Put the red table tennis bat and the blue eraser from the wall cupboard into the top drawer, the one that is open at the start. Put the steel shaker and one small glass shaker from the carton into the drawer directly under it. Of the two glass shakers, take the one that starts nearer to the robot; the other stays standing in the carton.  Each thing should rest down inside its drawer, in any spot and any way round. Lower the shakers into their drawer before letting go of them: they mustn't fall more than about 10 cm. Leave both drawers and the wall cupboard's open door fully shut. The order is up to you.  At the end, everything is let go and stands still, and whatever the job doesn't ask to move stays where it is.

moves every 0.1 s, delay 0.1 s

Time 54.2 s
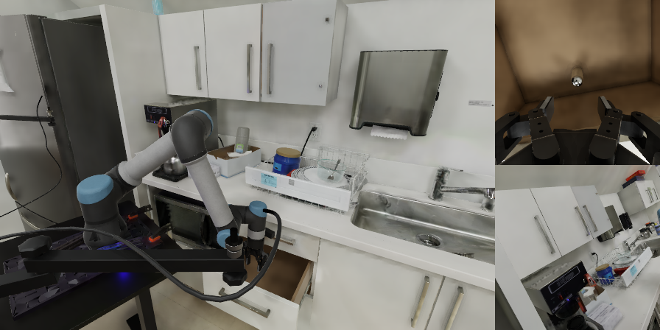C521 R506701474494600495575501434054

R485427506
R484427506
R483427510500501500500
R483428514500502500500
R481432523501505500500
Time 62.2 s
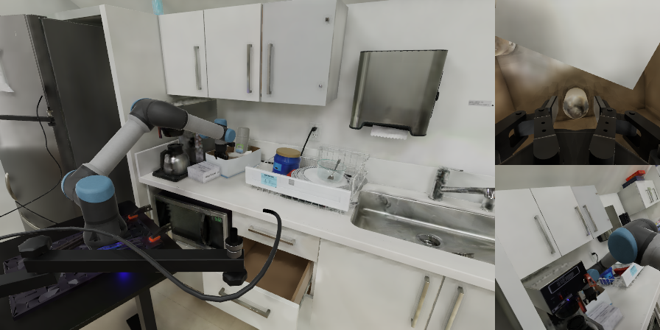C521 R458653633497600499560501420044

hold
R500500500500500500460
R500500500500500500460
R500500500500500500460
R500500500500500500471
R500500500500500500470
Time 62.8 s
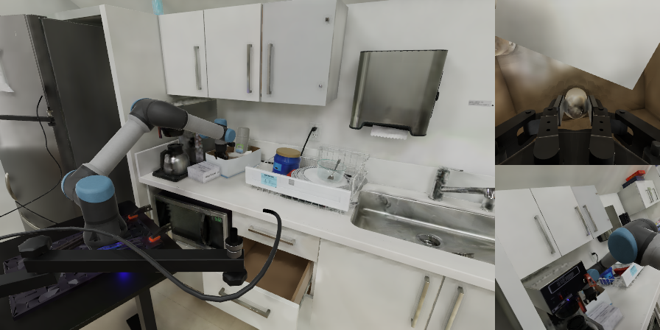C521 R458653633497600499560501420030

R500500500500500500470
R500487500
R500474500
R501456501
R502447502502500499490
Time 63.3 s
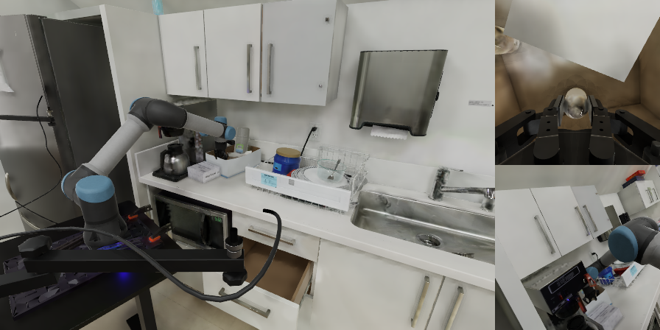C521 R458646633497600498560500420030

R505437500510500495490
R506432498517500492490
R507435482522500489490
R508441469522500489490
R507462445514500492490
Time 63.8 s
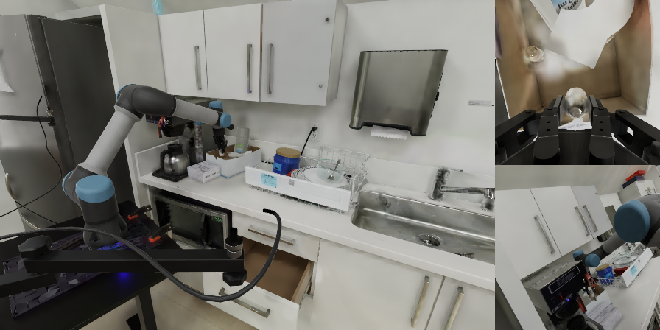C521 R460620627509597521561511422030

R506478434506500497490
R504491425
R504491425
R506493425500500500490
R508494425
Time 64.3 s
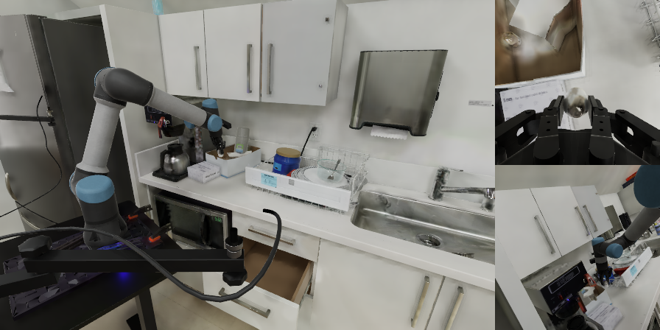C521 R461615594512596525561513422030

R513498426498500501490
R516500427
R523504429497500501490
R527507430497500501490
R532510433496500502490
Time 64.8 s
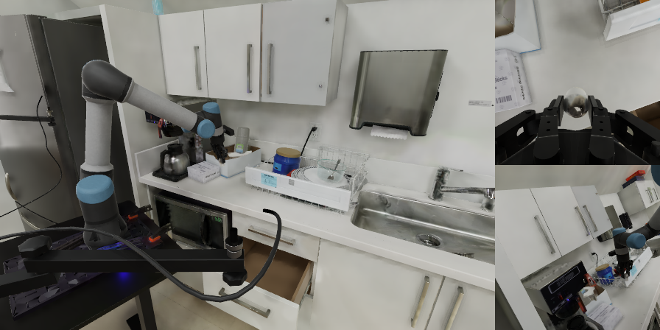C521 R469616560510597521561511421030

R534513434496500502490
R536514436495501502490
R537515435495501502490
R537515435495500503490
R538515436495500503490
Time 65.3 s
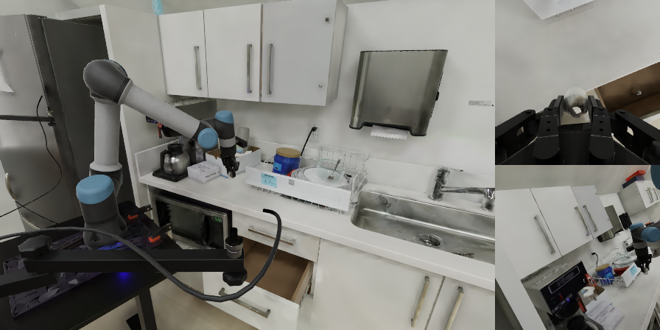C521 R484623529506599514560508420030

R538515436495500503490
R538515436495501502490
R539517436495500502490
R539518437495500502490
R539525440496500502490
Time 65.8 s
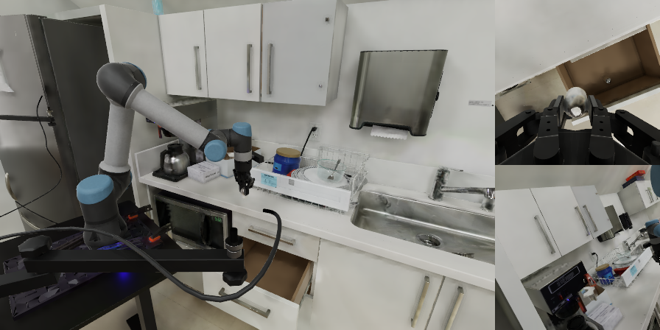C521 R500632498501600506559504420030

R538530442496500502490
R537540448496500502490
R536545452496500502490
R533554461
R531559466498500500490
